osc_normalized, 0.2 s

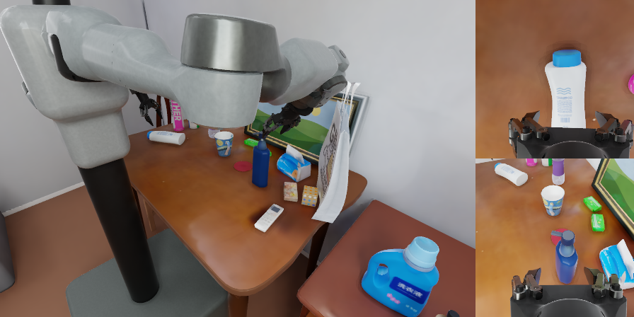R 464 -299 270, 16 59 -79, 96 -26 0, 71. L 360 424 123, 25 -27 -93, 84 54 7, 89. Camera -108 -781 614, 56 65 -51, 76 -65 0

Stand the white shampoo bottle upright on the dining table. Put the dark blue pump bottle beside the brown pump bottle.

[0.106, 0.107, -0.044, 0.000, -0.003, 0.097, -0.61, 0.058, -0.016, -0.048, -0.023, 0.058, 0.040, -1.00]
